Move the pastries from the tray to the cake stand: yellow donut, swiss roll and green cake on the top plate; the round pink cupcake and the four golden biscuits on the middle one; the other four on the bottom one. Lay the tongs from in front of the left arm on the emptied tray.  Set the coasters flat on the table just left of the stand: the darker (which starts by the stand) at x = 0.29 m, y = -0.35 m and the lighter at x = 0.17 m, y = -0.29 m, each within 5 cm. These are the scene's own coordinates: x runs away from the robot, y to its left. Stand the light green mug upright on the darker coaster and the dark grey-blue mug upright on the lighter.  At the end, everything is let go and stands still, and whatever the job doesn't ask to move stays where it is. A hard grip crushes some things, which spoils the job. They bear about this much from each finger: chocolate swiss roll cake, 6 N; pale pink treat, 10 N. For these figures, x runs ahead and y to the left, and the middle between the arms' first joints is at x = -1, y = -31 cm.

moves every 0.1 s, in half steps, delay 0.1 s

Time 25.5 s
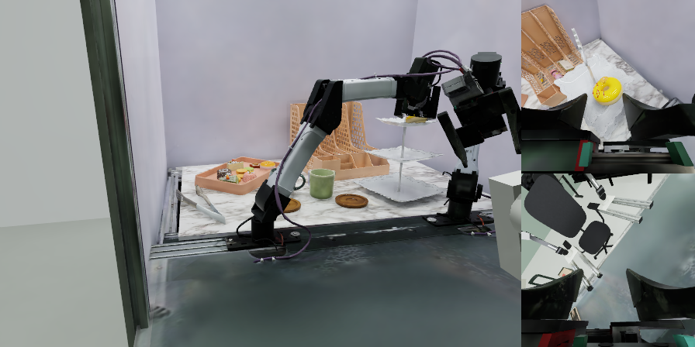C518 R610549422461534415427545551088 L626548554540525588591500458072

L443418403504496484500
L444456409499496494500
L443470421
L425470463491498506500
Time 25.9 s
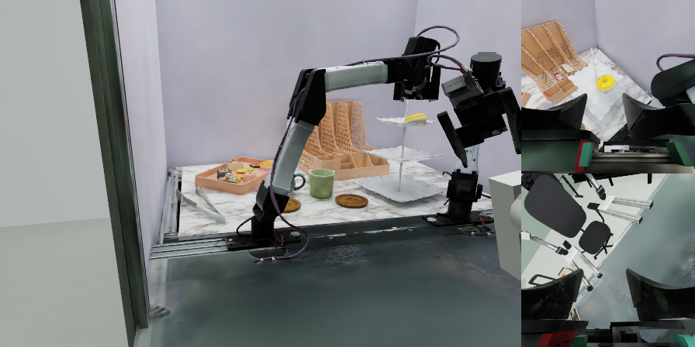C518 R610549422461534415427545551088 L620534540545519588589493456072

L403468497486502512500
L381492526480508519500
L368518541477514522500
L358562550472520528500
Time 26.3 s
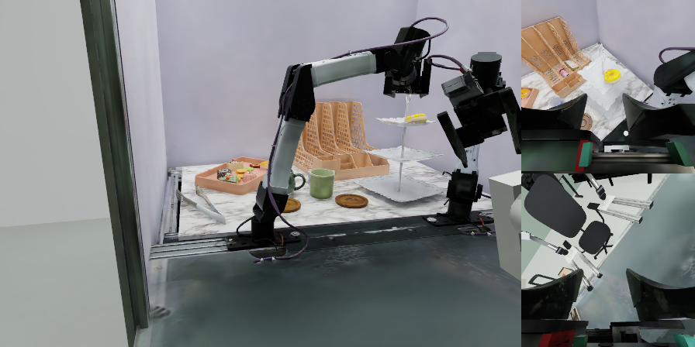C518 R610549422461534415427545551088 L609531539545525586589495454072

L362602549467526533500
L371624545466532535500
L379630543464536536500
L384644546460540537500
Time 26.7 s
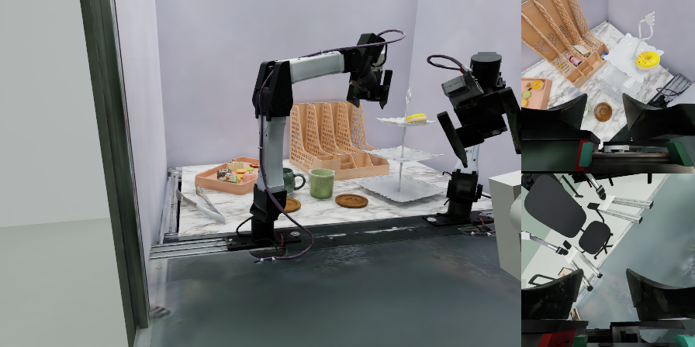C518 R610549422461534415427545551088 L584544550544544578587499451072

L388654548456542538500
L385642545457542535500
L382630538458542531500
L397620526461540526500
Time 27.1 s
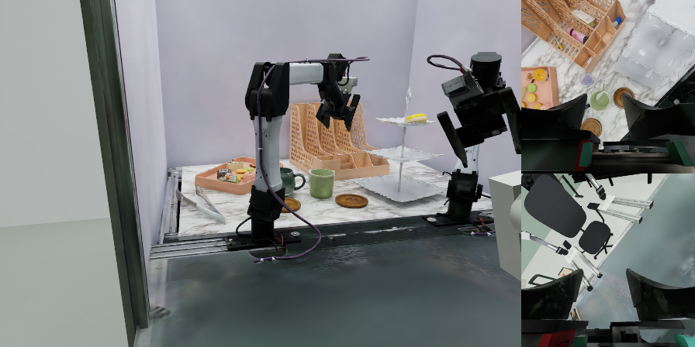C518 R610549422461534415427545551088 L563563562542565563581503442072

L409614516465538523500
L444610499473532515500
L473604490480528509500
L494584483487520505500
